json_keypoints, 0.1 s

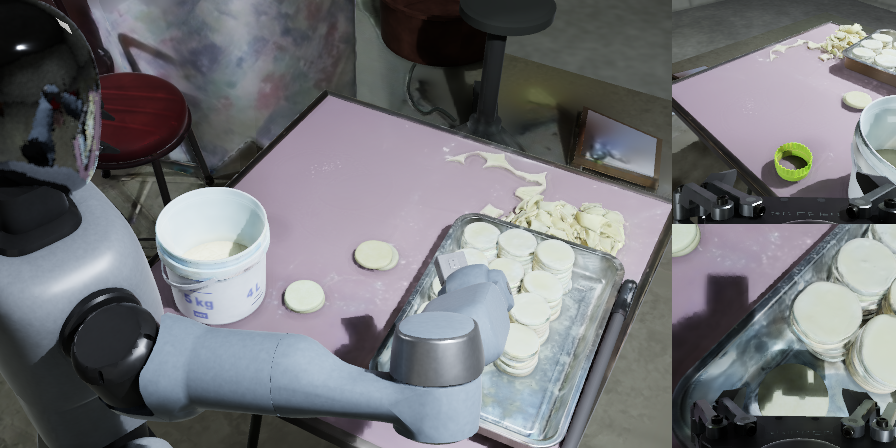R 516 -200 70, 19 39 -90, 91 -42 0, 85. L 302 441 248, 75 -33 -57, -40 -92 0, 103. Camera -224 -858 1243, 46 58 -67, 78 -63 0
{"right": {"points": [493.3, -247.4, 177.8, 468.2, -178.3, 69.5, 563.1, -222.7, 69.9]}, "left": {"points": [211.5, 480.4, 316.5, 277.2, 384.4, 248.2, 326.6, 497.3, 248.2]}}

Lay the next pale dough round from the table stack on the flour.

{"right": {"points": [493.5, -243.4, 213.7, 468.5, -173.4, 105.7, 563.9, -218.3, 106.0]}}
